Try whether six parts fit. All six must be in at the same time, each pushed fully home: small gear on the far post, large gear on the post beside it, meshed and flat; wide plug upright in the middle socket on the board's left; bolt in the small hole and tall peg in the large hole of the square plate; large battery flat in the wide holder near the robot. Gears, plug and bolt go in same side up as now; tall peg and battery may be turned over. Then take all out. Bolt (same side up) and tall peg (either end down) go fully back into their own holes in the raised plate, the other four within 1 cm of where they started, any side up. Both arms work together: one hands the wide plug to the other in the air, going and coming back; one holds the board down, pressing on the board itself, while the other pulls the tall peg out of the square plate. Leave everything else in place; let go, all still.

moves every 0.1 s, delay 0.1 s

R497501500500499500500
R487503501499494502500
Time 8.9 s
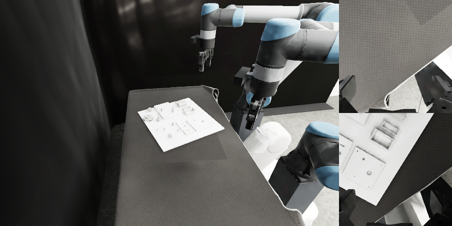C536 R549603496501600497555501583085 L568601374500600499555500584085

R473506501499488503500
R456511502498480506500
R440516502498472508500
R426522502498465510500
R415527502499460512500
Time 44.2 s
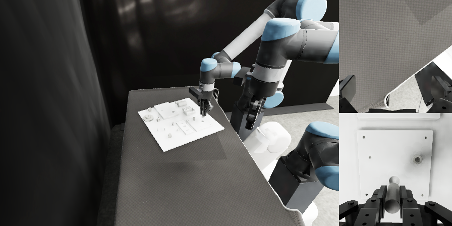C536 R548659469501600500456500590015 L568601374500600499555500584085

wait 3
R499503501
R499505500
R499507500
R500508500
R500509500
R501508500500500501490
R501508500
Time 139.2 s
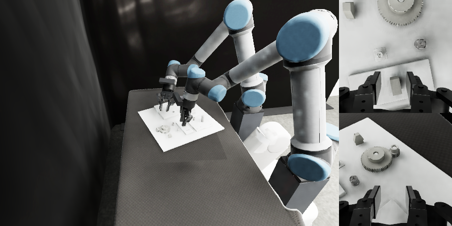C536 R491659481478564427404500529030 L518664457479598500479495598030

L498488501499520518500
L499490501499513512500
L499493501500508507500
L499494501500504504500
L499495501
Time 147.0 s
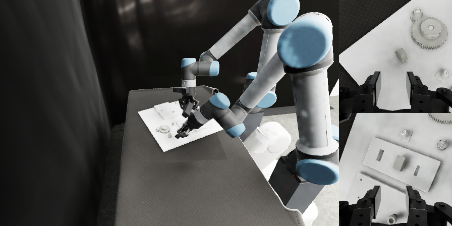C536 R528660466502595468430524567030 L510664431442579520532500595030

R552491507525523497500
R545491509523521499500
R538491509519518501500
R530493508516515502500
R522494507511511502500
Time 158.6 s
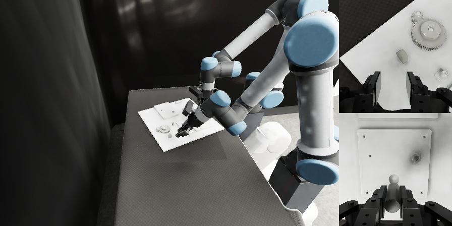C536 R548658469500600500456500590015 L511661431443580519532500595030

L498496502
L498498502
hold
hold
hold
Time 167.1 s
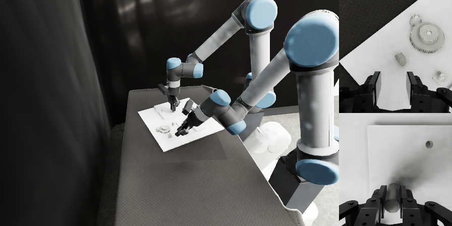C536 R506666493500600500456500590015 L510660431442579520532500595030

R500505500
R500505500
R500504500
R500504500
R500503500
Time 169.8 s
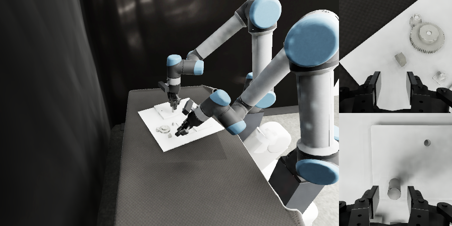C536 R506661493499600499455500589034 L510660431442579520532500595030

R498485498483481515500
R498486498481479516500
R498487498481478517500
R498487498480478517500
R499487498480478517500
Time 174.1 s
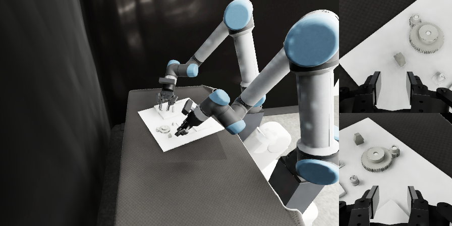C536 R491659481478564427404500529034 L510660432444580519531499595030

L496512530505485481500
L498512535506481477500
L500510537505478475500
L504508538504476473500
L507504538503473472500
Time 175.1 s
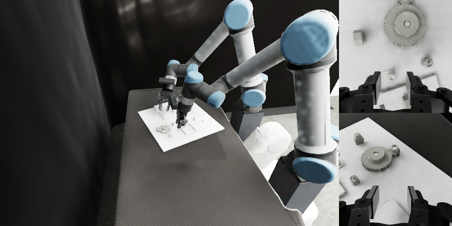C536 R491659481478564427404500529034 L512663451481598508482488598030

L518487519495477481500
L516488514495481485500
L512491510496486489500
L508494506497491493500
L505497504498495496500
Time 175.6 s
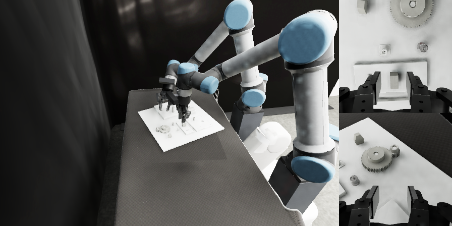C536 R491659481478564427404500529034 L517659456498600501459498591030

L503500503499498498500
L502501502
L501502501
L501502501
L501502501
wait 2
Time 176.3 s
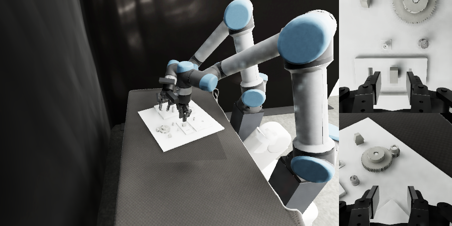C536 R491659481478564427404500529034 L518658457500600500457500590030

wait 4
L500504500
L500509499
L500514499
L500518499
L501521499
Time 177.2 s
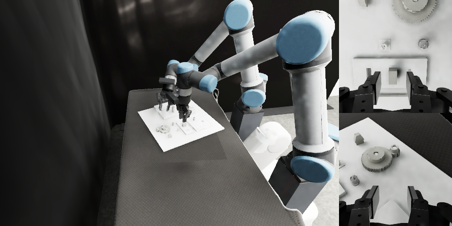C536 R491659481478564427404500529034 L518660457500600500457500590030

L501522499
L501522498
L501522498
L502518498
L502514498
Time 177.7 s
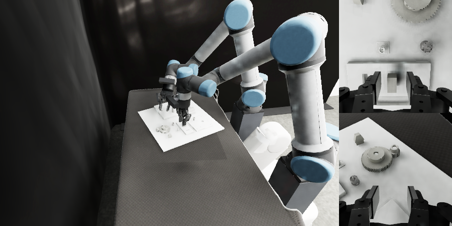C536 R491659481478564427404500529034 L518666457500600500457500590030

L502511498
L501509498
L501508498
L501506499
L501505498
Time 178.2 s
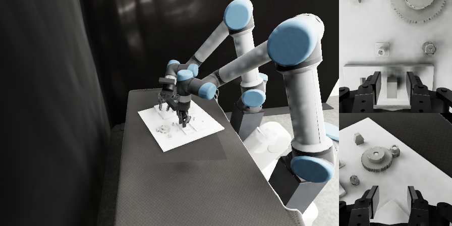C536 R491659481478564427404500529034 L518669457500600500457500590030

L501504498
L501503498
L502502498500499500470
L501502498500499500470
L501501499500499500470
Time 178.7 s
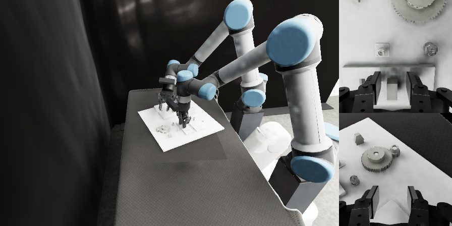C536 R491659481478564427404500529034 L518669457500600500456500590030

hold
L500500500500500500482
L500499500500500500489
L500499500500500500489
L500499500500500500489
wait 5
L499499500
L499498501
L499498501
L499497501
L499495501
L499494501
L499493501
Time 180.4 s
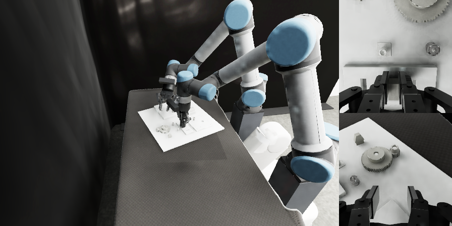C536 R491659481478564427404500529034 L518670457500600500456500590011

L498492501
L498490501
L498490501
L498489501
L498485502
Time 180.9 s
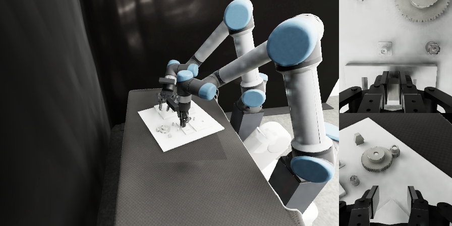C536 R491659481478564427404500529034 L518669457501600499456501590011

L498481502
L498478502
L497476502
L497479502
L497483502
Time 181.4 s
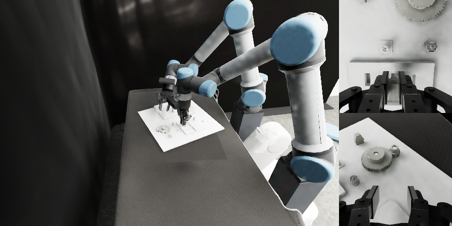C536 R491659481478564427404500529034 L518665457501600499456501590011

L497488502
L497491502
L498492502
L498494501
L498495501
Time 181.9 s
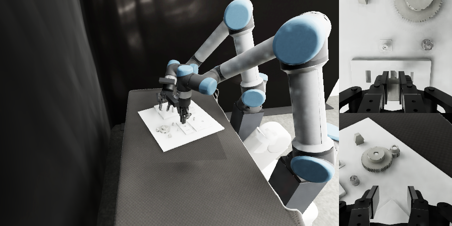C536 R491659481478564427404500529034 L518662457501600500456501590011

L499498500
hold
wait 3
L498501501500498499490
L491498506500493499490
L482495512500485499490
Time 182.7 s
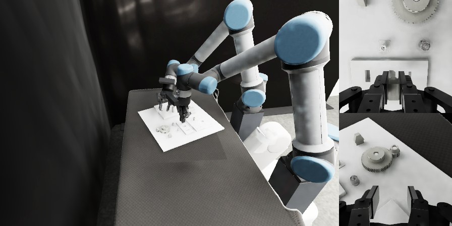C536 R491659481478564427404500529034 L517661457500600500456500590011

L471491520500477499490
L461488526499468500490
L453485531499461500490
L448483533499457499490
L446483533500454499490
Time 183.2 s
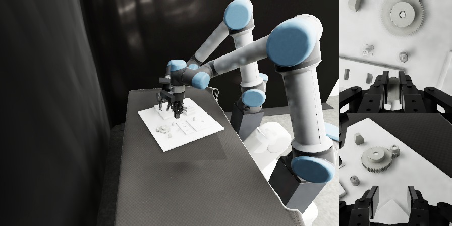C536 R491659481478564427404500529034 L508657463500600500435500576011

L448484531500455499490
L453486527500458499490
L460488523500464499490
L471492517499473499490
L481496511499482499490
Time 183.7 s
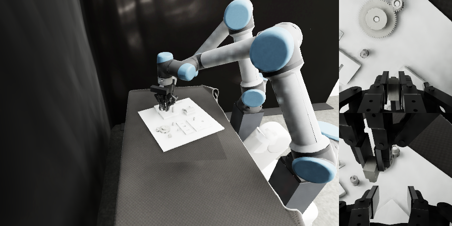C536 R491659481478564427404500529034 L494651473500600500409500541011

L490500506499489499490
L495502503500494499490
L498504501
L499504500
L500504500
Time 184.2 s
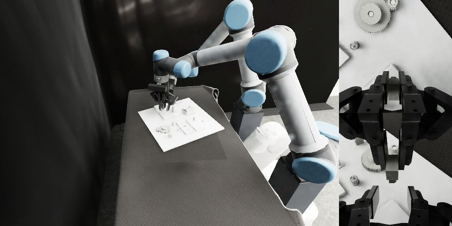C536 R491659481478564427404500529034 L490650475500600500404500529011

L500503500
L501502500
hold
hold
hold
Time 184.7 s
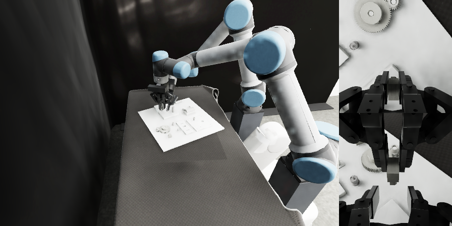C536 R491659481478564427404500529034 L490651475501600500404501528011

hold
L500503500
L500505500499501501490
L500507500
L500509500
L501509500
L501509500
L501509500
L501508500
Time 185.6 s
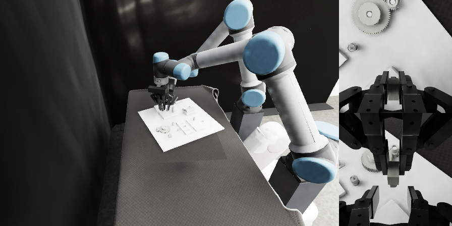C536 R491659481478564427404500529034 L490653474500600500404500529011

L501507500
L501507501
L501506501
L501506501
L501506501
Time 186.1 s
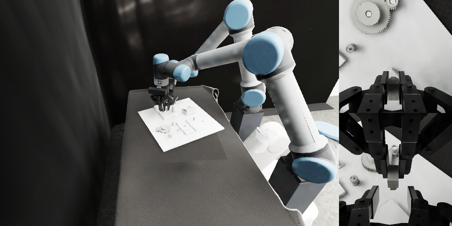C536 R491659481478564427404500529034 L490655474500600500404500529011

L501506500
L501506500
L501506500
L501506500
L500506500
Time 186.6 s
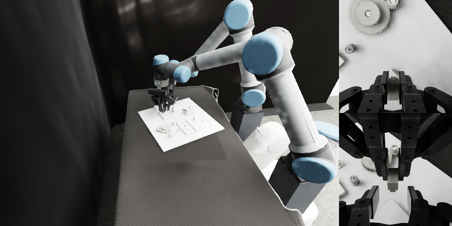C536 R491659481478564427404500529034 L490656474500600500404500529011

L500505500
L500505500
L500505500
L501505500
L501504500
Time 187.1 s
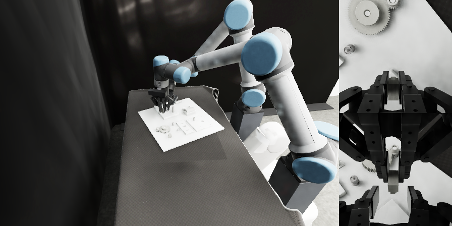C536 R491659481478564427404500529034 L490657474500600500404500529011

L501503500
L501503500
L500502500
L500502500
R500500500500500500466
R500500500500500500466
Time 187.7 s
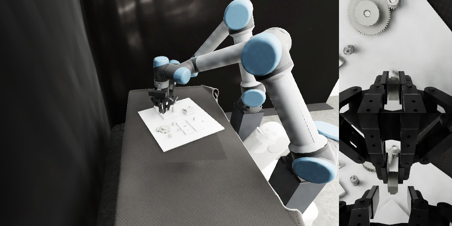C536 R491659481478564427404500529034 L490658474500600499404500529011

R500500500500500500466
hold
R500500500500500500480
R500500500500500500489
R500500500500500500489
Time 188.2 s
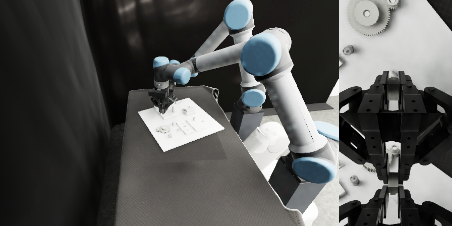C536 R491659481478564427404500529011 L490658474500600499404500529011

R500500500500500500489
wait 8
L500499501499500500519
L500499501499500500519
L500499501499500500519
L500500501500500500519
L500500501500500500512
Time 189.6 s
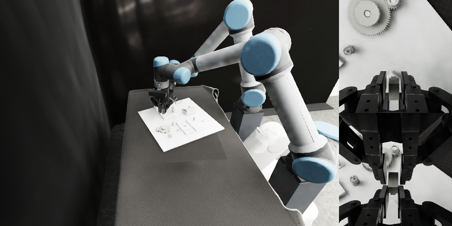C536 R491659481478564427404500529011 L490658474500600499404501529024

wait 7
L500494499
L500488499
L500484499
L500479499
L499477500
L499477500
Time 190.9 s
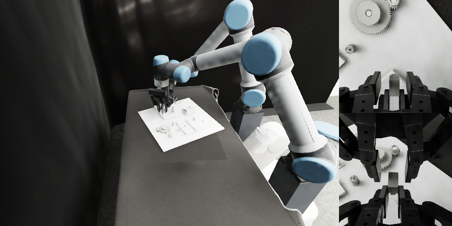C536 R491659481478564427404500529011 L490656475501600498404501529030

L499478500
L500479499500500501540
L500480499500500501540
L500481499500500501540
L500482500500500500540
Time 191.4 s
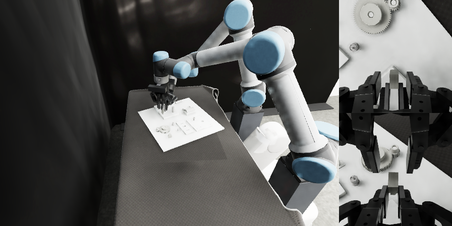C536 R491659481478564427404500529011 L490651475500600498404501529036

L500483500500500500540
L500484500501500500529
L500486500501500500516
R500494500 L500482500501500501515
R500489500 L500478500501500501505
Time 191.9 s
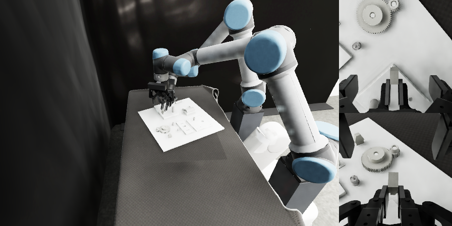C536 R491659481478564427404500529011 L490648475501600498404501529082

R500485500 L500476499
R500486500 L500479499
R500489500 L500483499
R500492500 L500488499
R500495500 L500491499
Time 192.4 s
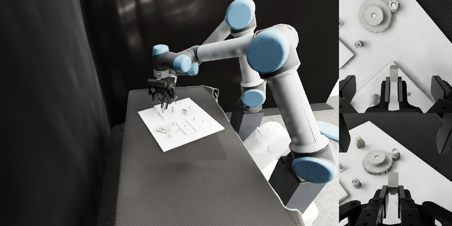C536 R491656481478564427404501529011 L490644475500600499404501529084

R500497500 L500493499
L500494499
L500494499
L500496499
L500497499
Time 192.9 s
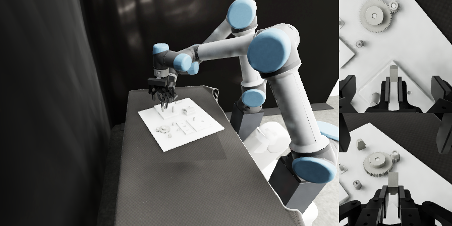C536 R492654481478564427404500529011 L490642475500600499404500529084

hold
hold
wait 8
L502498492
L510488468500504499500
L524474434500508499500
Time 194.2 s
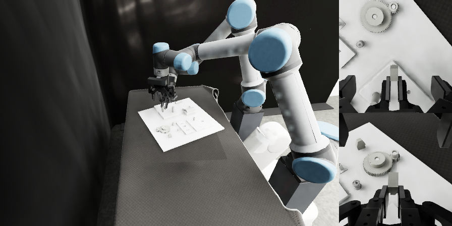C536 R491655481478564427404500529011 L490641474500600499404500529084

L543461396500513499500
L539466408500512500500
L557463386500515500500
L545474414501512500500
L563475395501514500500
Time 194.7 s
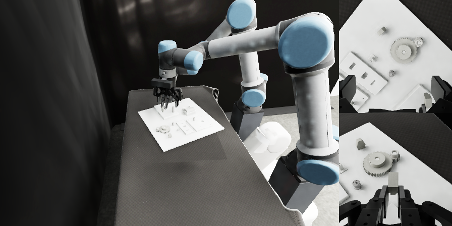C536 R491655481478564427404500529011 L500632449501600499408501540084

L579479384501516500500
L568485405501513500500
L577490403501514500500
L576496413501514500500
L566500428500512500500
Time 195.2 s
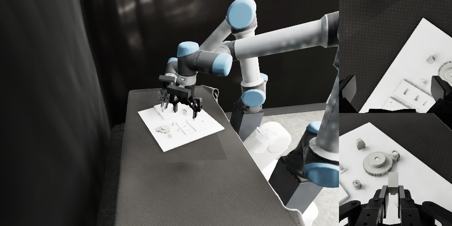C536 R491655481478564427404500529011 L519627418501600500415501553084

L548501449500508500500
L531502469500505500500
L517501484
L508500492
L504500496
